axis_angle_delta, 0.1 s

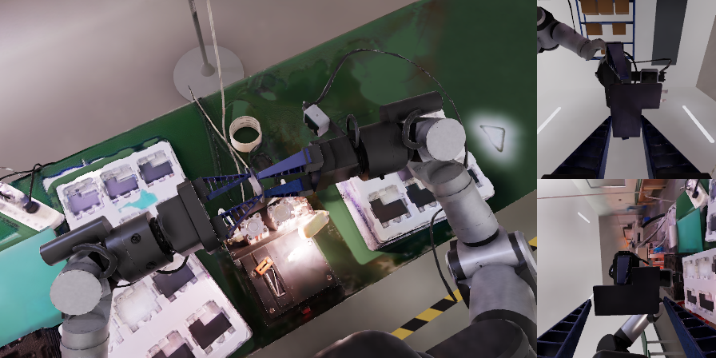R 381 -97 414, 26 97 0, 0 0 -100, 90. L 383 -76 419, 0 -100 0, 100 0 0, 38. Camera 193 -5 997, 31 -17 -94, -47 -88 0

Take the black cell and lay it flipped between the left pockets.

right position: 0.0 0.0 0.0; gripper: 7.0
left position: 0.0 0.0 0.0; rotation: 0.46 -0.73 -0.51 0.1; gripper: 2.7
